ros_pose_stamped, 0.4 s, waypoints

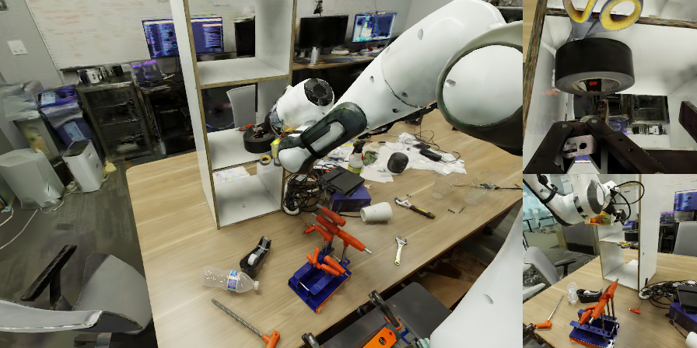R 727 25 438, 76 3 -64, -4 100 0, 66. Camera 28 368 832, 73 -36 -59, -44 -90 0
pose: {position: {x: 0.7267, y: 0.0255, z: 0.4382}, orientation: {x: -0.019, y: 0.907, z: 0.007, w: 0.422}}
gripper: {position: 0.0656}

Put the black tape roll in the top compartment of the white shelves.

pose: {position: {x: 0.8342, y: 0.0302, z: 0.3891}, orientation: {x: -0.014, y: 0.899, z: 0.009, w: 0.438}}
gripper: {position: 0.0660}
